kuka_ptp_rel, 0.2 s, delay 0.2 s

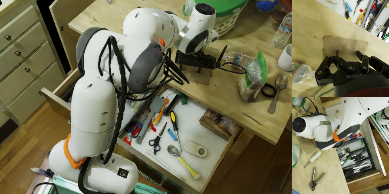R joints 1 22 -17 -114 9 135 -31, 581 -155 7, -2 2 -100, -15 99 2, 75. Camera -185 -219 1032, 48 17 -86, 33 -94 0

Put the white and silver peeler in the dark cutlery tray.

PTP_REL {A1 0.05, A2 -0.05, A3 -0.06, A4 -0.05, A5 -0.08, A6 -0.01, A7 0.05}
GRIP(75.1)
